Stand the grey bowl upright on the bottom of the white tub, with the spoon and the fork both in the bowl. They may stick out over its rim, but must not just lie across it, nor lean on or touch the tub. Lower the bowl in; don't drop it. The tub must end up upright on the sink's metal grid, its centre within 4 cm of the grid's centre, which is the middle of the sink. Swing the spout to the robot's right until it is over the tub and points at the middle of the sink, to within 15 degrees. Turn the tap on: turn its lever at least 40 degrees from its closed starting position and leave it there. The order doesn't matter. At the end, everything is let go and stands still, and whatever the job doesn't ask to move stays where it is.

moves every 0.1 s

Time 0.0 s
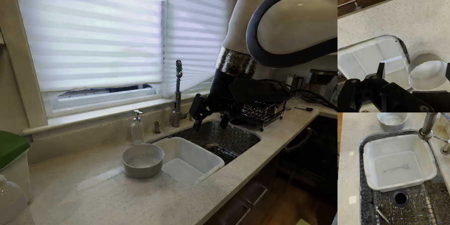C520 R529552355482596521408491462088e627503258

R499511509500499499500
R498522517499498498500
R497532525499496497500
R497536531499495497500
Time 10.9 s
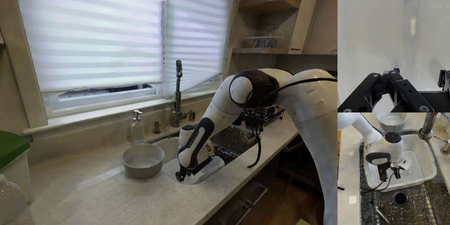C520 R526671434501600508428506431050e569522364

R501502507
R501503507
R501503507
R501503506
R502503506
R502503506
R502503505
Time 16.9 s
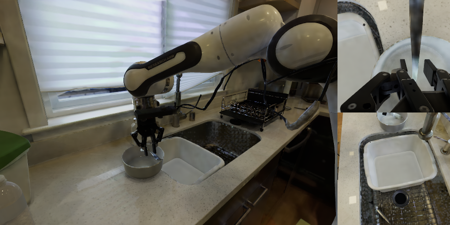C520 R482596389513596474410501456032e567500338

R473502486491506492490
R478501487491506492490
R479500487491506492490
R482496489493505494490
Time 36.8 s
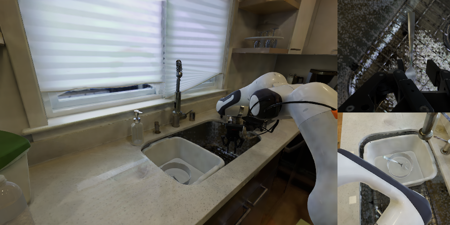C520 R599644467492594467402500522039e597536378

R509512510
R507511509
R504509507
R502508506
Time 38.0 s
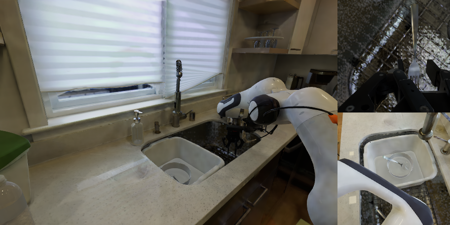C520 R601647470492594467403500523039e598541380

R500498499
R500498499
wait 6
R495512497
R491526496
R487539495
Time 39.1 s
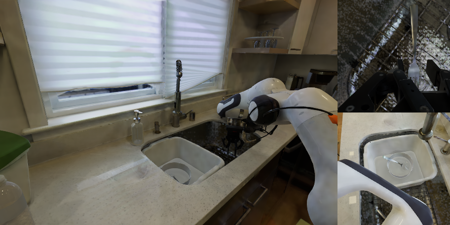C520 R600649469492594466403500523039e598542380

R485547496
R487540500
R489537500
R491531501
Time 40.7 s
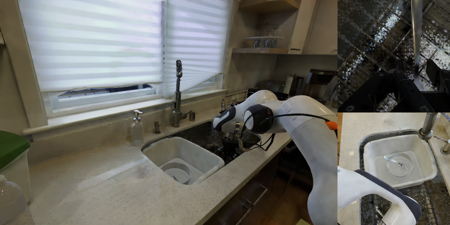C520 R596670465492593465402500522039e596550382

R496508502
R496507502
R496507502
R496506501
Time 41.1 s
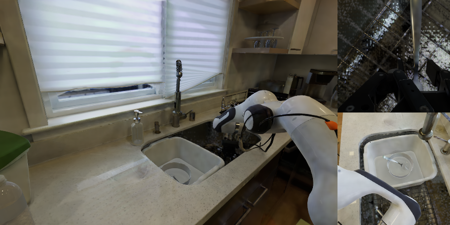C520 R595671465492594466403500523039e596550382

R497504500
R499502500
hold
hold
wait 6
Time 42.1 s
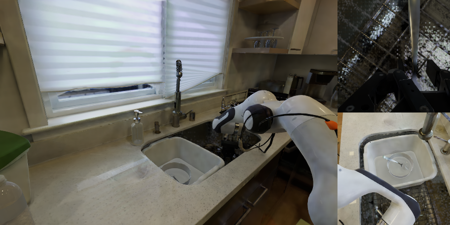C520 R595671465492594467403500523039e596550382

hold
R500500499499500500494
R500500499499500500494
R500500499499500500462
R502500498499500500467
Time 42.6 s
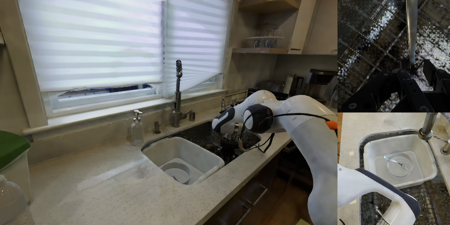C520 R594671466492594467403499523025e596550382

R503500498499500500469
R504501498499500500479
R504501498499500500489
R504501498499500500492
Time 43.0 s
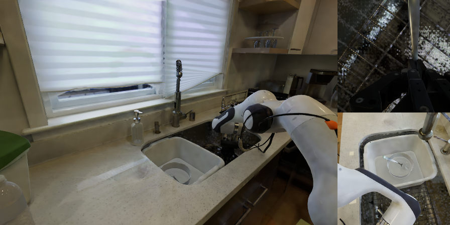C520 R594671466492594467403499523008e596550382

R504501498499500500492
R504501498499500500492
R504501498
R503501499
R502501499
R502501499
R502494501
R502487504
R502473508499497501492
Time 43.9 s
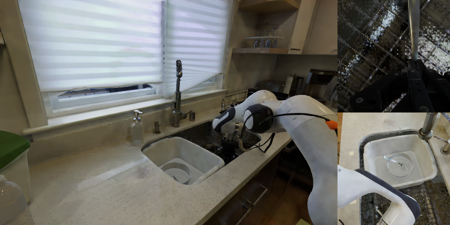C520 R595671465492594467403500524008e596550382

R500458512499495502492
R493441514498492503492
R487429513498490505492
R481424509497489505492
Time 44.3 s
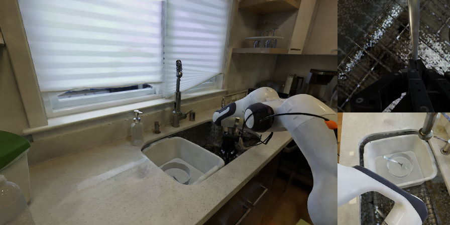C520 R594660467491593464402498519008e596548382

R476423505497489505492
R471426501497489505492
R468429498497489505492
R466434496498489505492
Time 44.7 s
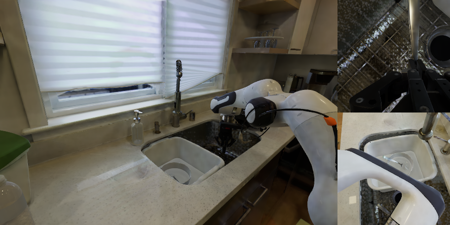C520 R586641467488591459401492511008e595543381

R464438494499489504492
R463445492501489504492
R462450491503489504492
R461457488504490504492
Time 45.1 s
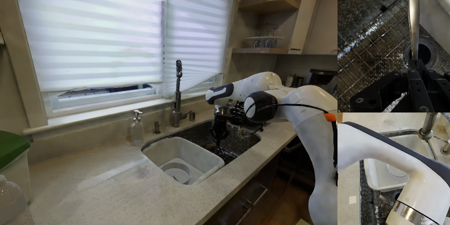C520 R575629466488590459401488503008e592538379

R460462484505490504492
R459468482507491504492
R457473483510491504492
R455478482511492505492
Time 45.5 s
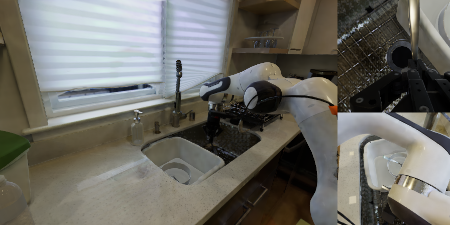C520 R562624463487592463401484495008e589529374

R454481481512493505492
R454484480513493506492
R453486481513494506492
R453488481513494507492
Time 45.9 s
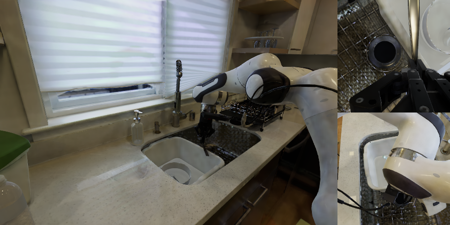C520 R549624460485595473403481487008e585520368

R453490481514495507492
R454494481514495508492
R455497481514495508492
R458501480513495507492
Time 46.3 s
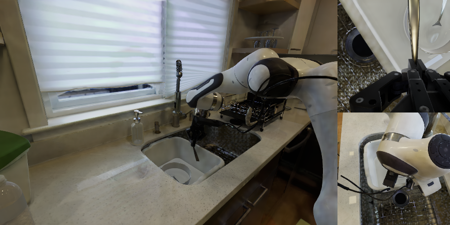C520 R535627457480597483405477481008e583514363

R460504480512495507492
R462508479511494507492
R464511480511494507492
R468514480510494506492
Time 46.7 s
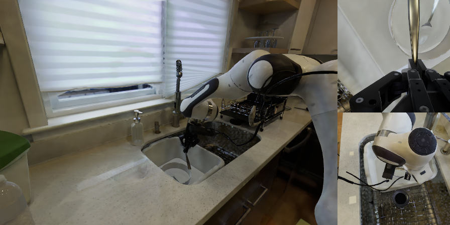C520 R524634451475596491407474475008e580512361

R471516481509494506492
R474519483508494506492
R476521486507494506492
R482514492506496505492
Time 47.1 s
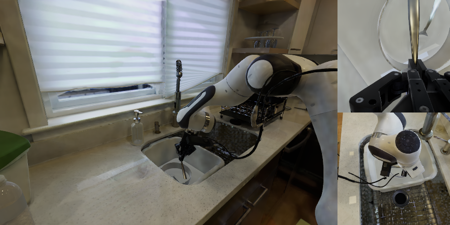C520 R519643445472596495409472470008e579513361

R485515497505496505492
R486513500505496505492
R487511502505497506492
R488506503504497505492
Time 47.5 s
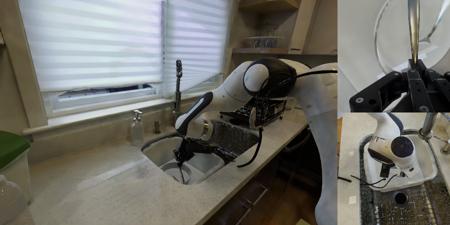C520 R517651443470595496411470467008e578516363

R490504504503498504492
R492501506503498504492
R491499507503499504492
R491499507503499504492
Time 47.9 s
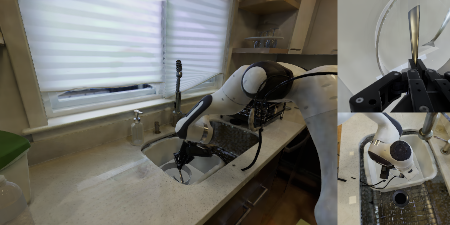C520 R517654442469595496411469466008e578518365

R491499507503498504492
R491501506503498503492
R491503506503498503492
R491503505502498503492
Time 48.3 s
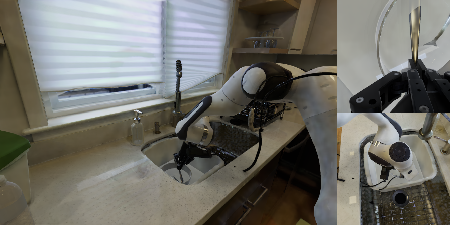C520 R517655443468595497411469466008e578519366

R491501505502498503517
R491500505502498503517
R491500505502499503517
R491497506502499503508
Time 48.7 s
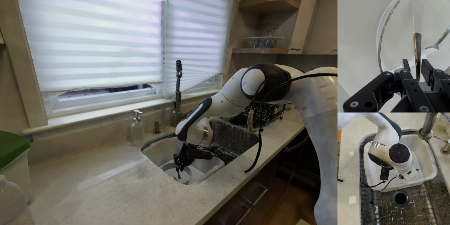C520 R517658442468595497411469466025e578519366

R490493508503499503500
R491491508502499502500
R494493507
R497495504
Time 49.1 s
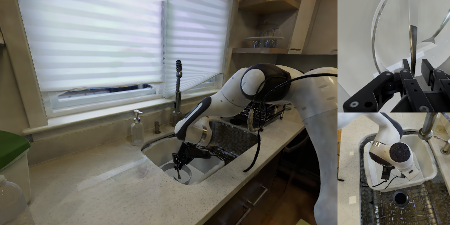C520 R514656444466594499412468465025e578520366

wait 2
R501501498
R501501498
R501501498
R501501498
R501501498
R501501498
R501500498
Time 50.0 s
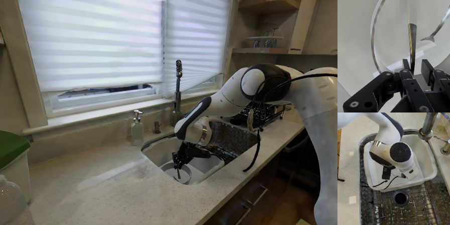C520 R514656444466594498412468464025e578520366

hold
R507483500501499498500
R513466500501498497500
R520451502502494493500
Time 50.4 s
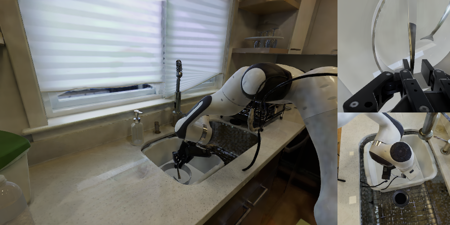C520 R515653445466594498412468464025e578518365

R525439502503490489500
R531438504504488488505
R533442505503488488505
R535448506502488488509
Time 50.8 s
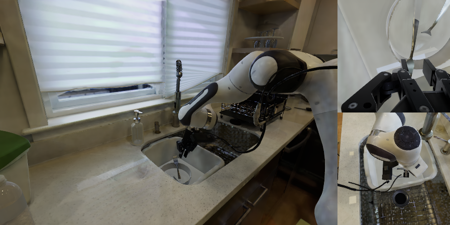C520 R523636448475597497415476453030e580510359

R536453509502488489506
R535458512502487489510
R535461514502487490506
R534471515502488491507
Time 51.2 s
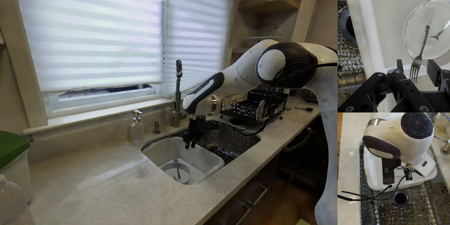C520 R532624451484599495420484443042e582506355

R532481516501490492500
R528489515501492493500
R520494511501494495500
R516497511501495495500
